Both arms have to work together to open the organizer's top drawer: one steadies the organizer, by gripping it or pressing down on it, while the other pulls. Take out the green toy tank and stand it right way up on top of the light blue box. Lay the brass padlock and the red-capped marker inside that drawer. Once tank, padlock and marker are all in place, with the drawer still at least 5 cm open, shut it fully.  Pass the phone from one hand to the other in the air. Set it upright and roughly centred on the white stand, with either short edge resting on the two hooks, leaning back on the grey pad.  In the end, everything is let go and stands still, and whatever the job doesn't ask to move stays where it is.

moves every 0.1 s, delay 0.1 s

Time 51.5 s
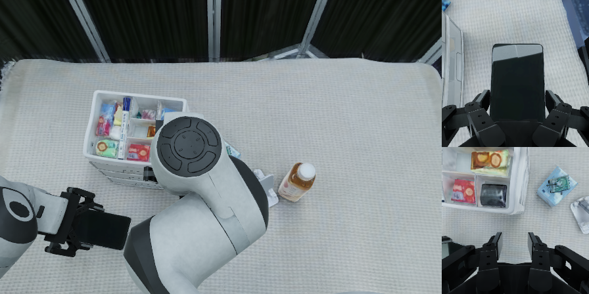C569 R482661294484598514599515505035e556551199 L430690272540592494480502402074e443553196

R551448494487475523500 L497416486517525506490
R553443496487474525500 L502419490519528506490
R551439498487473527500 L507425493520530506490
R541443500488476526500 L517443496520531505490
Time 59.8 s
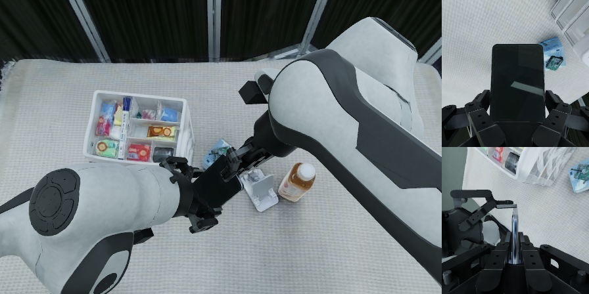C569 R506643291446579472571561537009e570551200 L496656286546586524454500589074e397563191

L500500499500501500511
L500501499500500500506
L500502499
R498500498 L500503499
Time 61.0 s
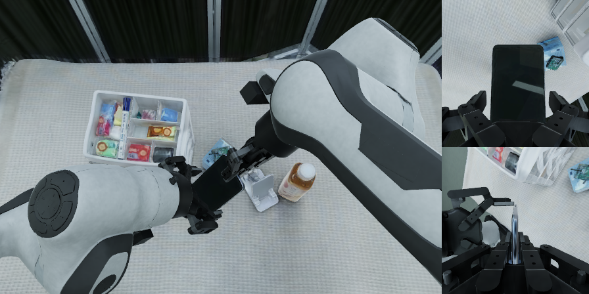C569 R506642291446579472570561537009e570551199 L496656286546586524454500589085e396564190

R502502501501495499491 L475457490e457545461
R506504504502489499491 L460447489e446563450
R509506507504483498491 L450443488
R513509512505475497491 L442450488501500496500
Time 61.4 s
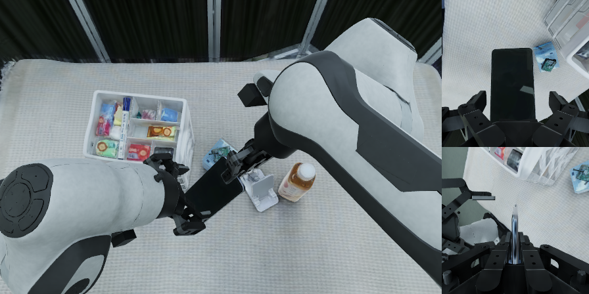C569 R507643289448580470567560544009e570551200 L487645284543587523454499589085e387575179

R515511518506470496491 L439460489501500496500e459579455
R517513522507466496491 L450473491501501497500e465567472
R517514524507465495491 L465481492500503497500
R517515525507464495491 L484489493500503497500
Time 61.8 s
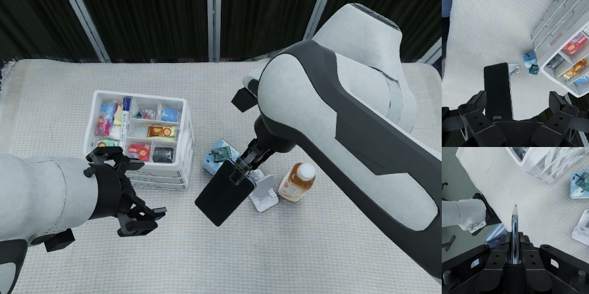C569 R511646291461585464550553568009e567551206 L470636283543587525452499588085e378592168

R517514524507463495491 L494494495500503498500e477528510
R518514524507463495491 L499498497500503499500e477522517
R518513524507463495491 L502498496499503498500
R518513523507463495491 L505497495498503497500
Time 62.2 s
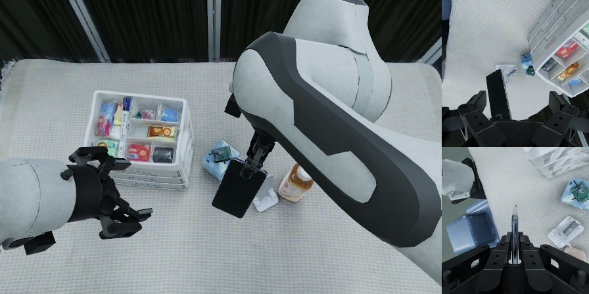C569 R515649295477589461527544586009e562551212 L467635282543586526452498588085e373599168

R518512523507463495491 L504496496498502498500e477521523
R517512522507464495491 L501497498e477522524
R517513522508464495491 L502497499
R516514523508464495491 L503497498
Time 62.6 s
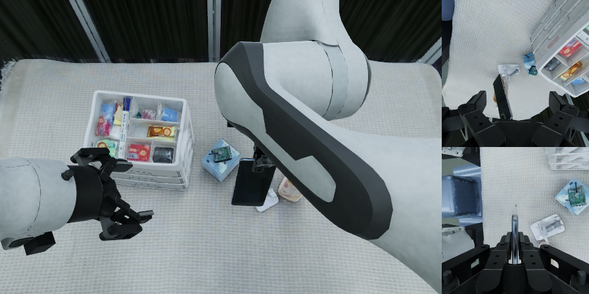C569 R522653299496593464491536593009e559552215 L469634281545586524454500589085e368604173

R515516524509464496491 Le487516514
R512525521508469496491 L497501501e490514511
R510535516507475497491 L498501501
R508545509504483498491
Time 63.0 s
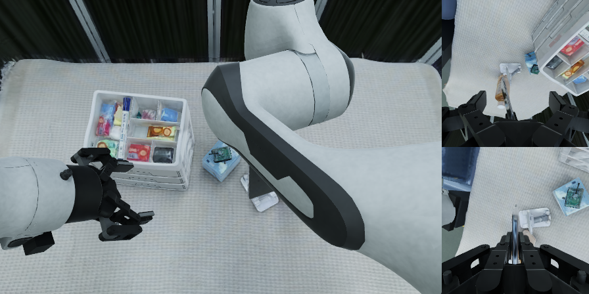C569 R526657304509596473462528588009e558552217 L468634281546586523454500589085e364608177

R507550505502489498491
R506545504501494498491 Le494507508
R505538504501496498491 Le494508509
R504525506502497499491
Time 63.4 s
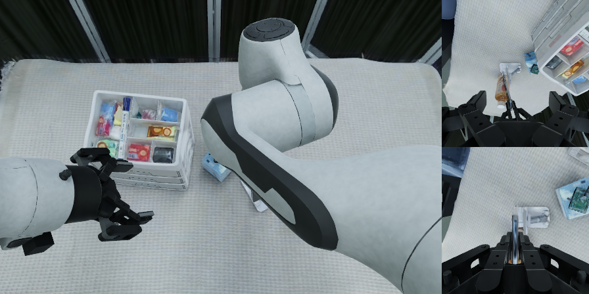C569 R527670303512596474456528585009e556552219 L468634281545586524454500589085e363610179

R503515507
R502508508
R502505508
R503504507
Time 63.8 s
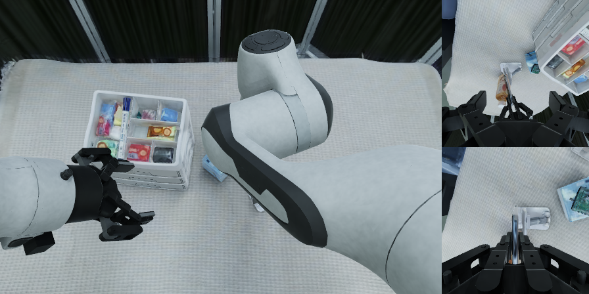C569 R527672303512596475455527585009e555553220 L469634281546586523454500589085e362611180

R503504506
R502504504
R502504503
R501502502
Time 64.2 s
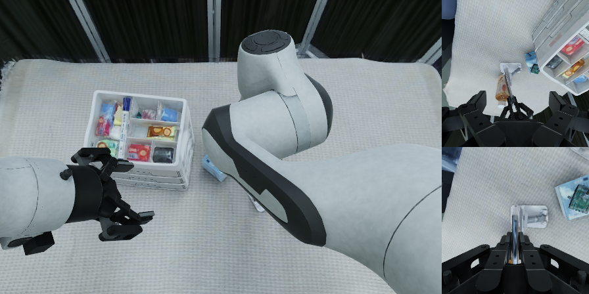C569 R527673305513596477454527585009e554553221 L469634281546586523454500589085e362611180

hold
hold
R499498501
R499498501
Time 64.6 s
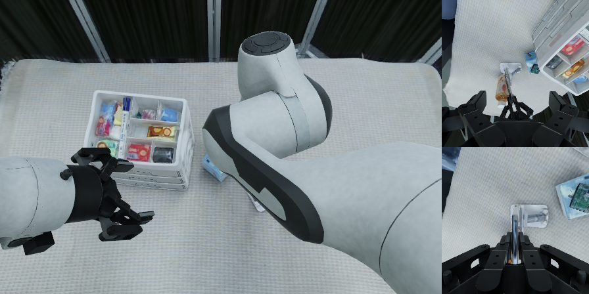C569 R528674305513596477454527585009e554553221 L469634281546586523454500589085e362611180

R499498501
R500498501
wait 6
R500503499499501500491
R500506499
R501510499499502500491
R501513500
R500515500
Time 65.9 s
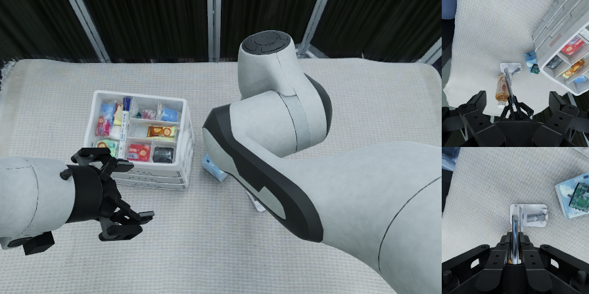C569 R528674305513596476455527585009e554553222 L469634281546586523454500589085e362611180

R499515500500503500491
R499514499
R498513498
R498511498
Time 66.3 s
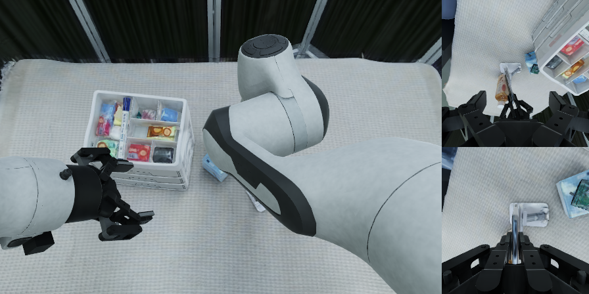C569 R529677305514596476455528585009e553554223 L469634281546586524454500589085e362611180

R497508497
R497507497
R497506497
R497506497
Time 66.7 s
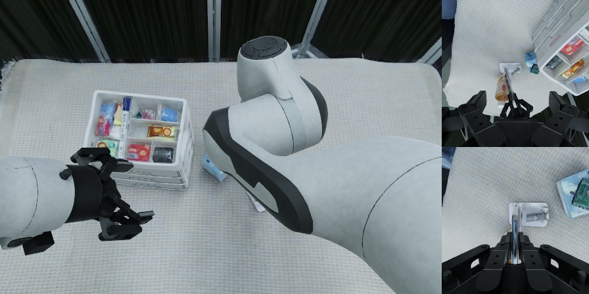C569 R529678306514596476455528585009e552554224 L469634281546586524454500589085e362611180

R497506497
R497505497
R498504497
R498502498
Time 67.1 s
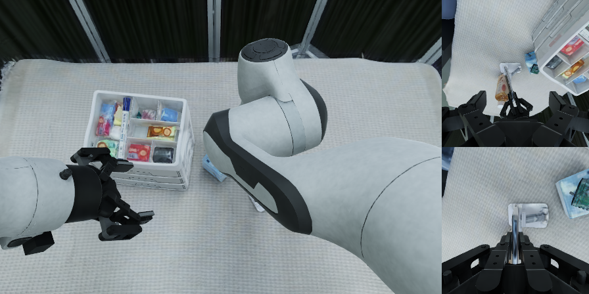C569 R528679305513596476456528586009e552554224 L469634281546586524454500589085e362611180

hold
hold
hold
hold
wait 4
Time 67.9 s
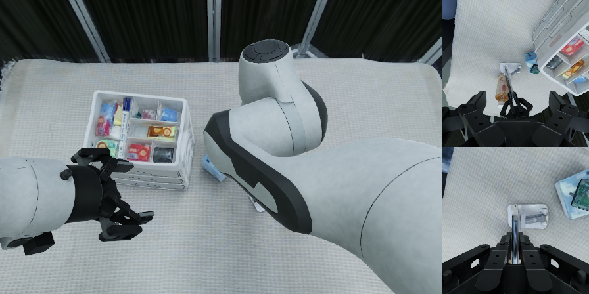C569 R528679305513596476457527586009e552554224 L469634281546586523454500589085e362611180

hold
R500500499500499500527
R500500499500499500527
R500500499500499500526
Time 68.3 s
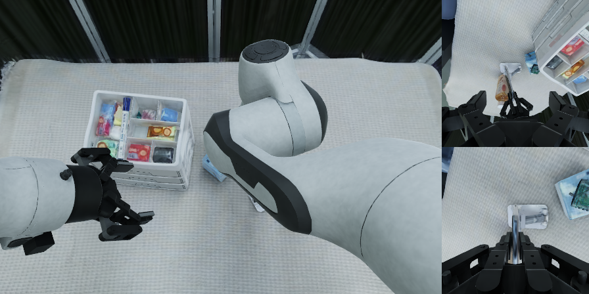C569 R528680305512596476457527586019e552554224 L469634281546586523454500589085e362611180

R502499500500499500517
R502498501500500500509
R502498501
R502498501
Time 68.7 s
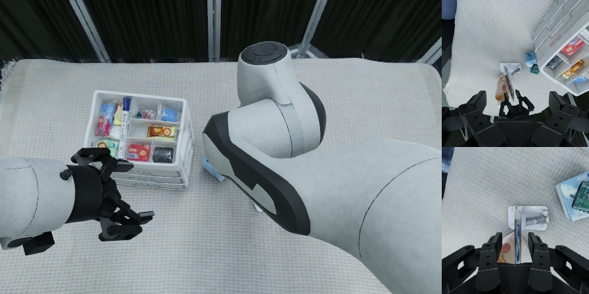C569 R528679305512596476457527586036e552554224 L469634281546586523454500589085e362611180

R502498501
R502498501
R502498501
R502498501
R502499501
R501492502
R499485504
R497471507
R496458510
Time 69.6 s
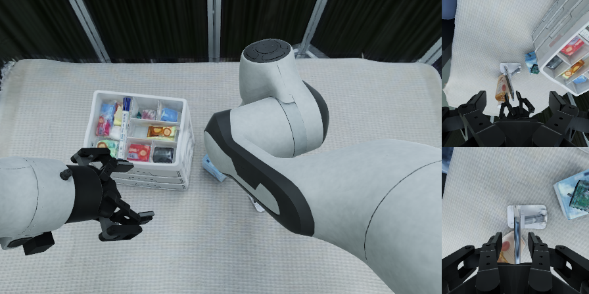C569 R527677306511597477457526586036e553553223 L469634281546586523454500589085e362611180

R494445513
R493438514
R494447512
R495459509498499498500
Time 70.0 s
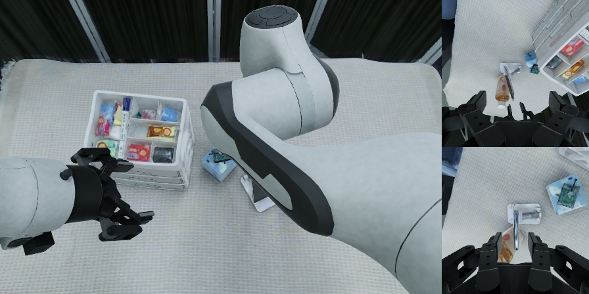C569 R526663309510597477457525587036e555553220 L469634281546586523454500589085e362611180

R497477505498499497500
R499490502498499497500
R500498500498499497500
R500500499497499497500
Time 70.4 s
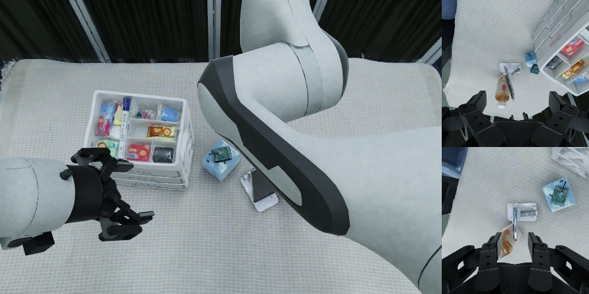C569 R525655311509597478457524587036e556552219 L469634281546586523454500589085e362611180

R500500499497499497500
R500500499498499497500
R500500501498499497500
R500500503499499497500
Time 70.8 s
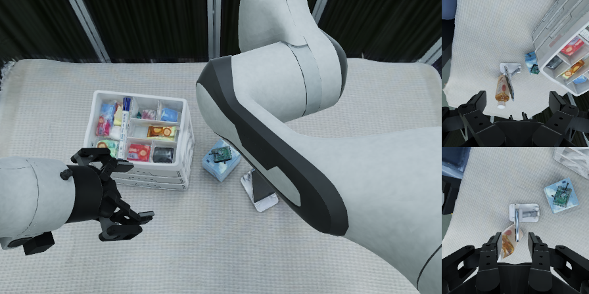C569 R525655310510597476456526586036e556552219 L469634281546586523454500589085e362611180

R501501503
R501501503
R502501502
hold
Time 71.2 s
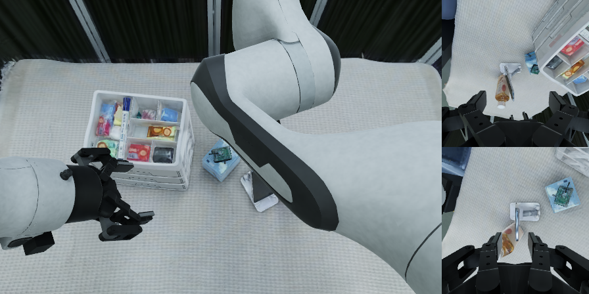C569 R525655311513596476456528585036e555553220 L469634281546586523454500589085e362611180

hold
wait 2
R499499498
hold
hold
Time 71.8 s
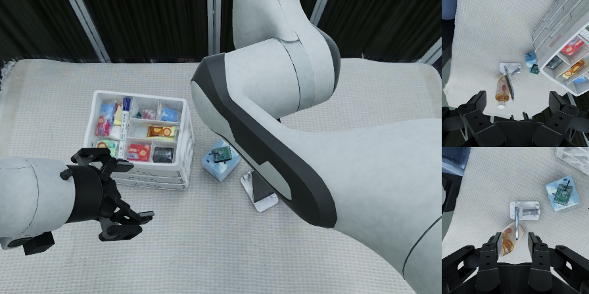C569 R525655311513596476456528586036e555553220 L469634281546586523454500589085e362611180

hold
hold
hold
hold
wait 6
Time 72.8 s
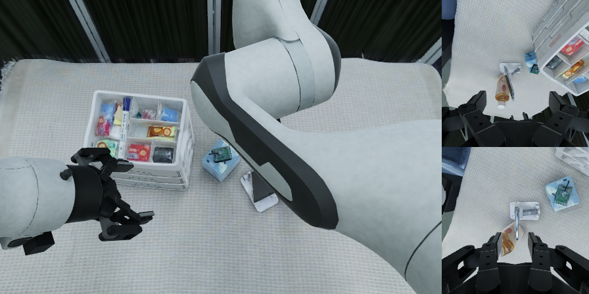C569 R525655311513596476456527586036e555553220 L469634281546586524454500589085e362611180

hold
hold
hold
hold
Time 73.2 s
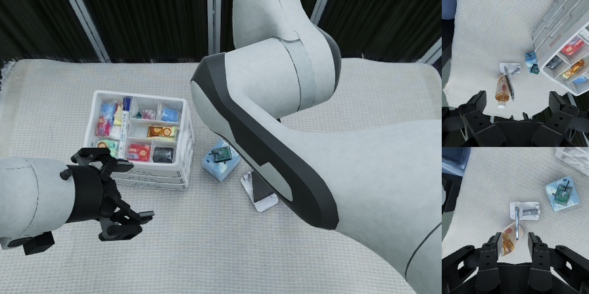C569 R525655311513596476456527586036e555553220 L469634281546586524454500589085e362611180

done
